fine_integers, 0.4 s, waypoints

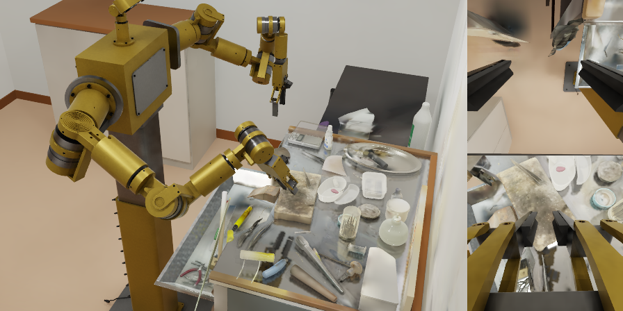R 554 -98 108, 22 53 -82, 92 -39 0, 23. L 353 481 39, 2 -1 -100, -1 -100 1, 91. Camera 867 -1473 1190, -28 78 -56, 94 34 0
55376,-9800,10809,-22612,-15065,-7083,2330,35284,48132,3877,31330,-81,307,9095

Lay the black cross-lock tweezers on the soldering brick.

46420,-22877,6941,-21620,-17969,-4988,2315,35273,48139,3864,31338,-88,300,9095
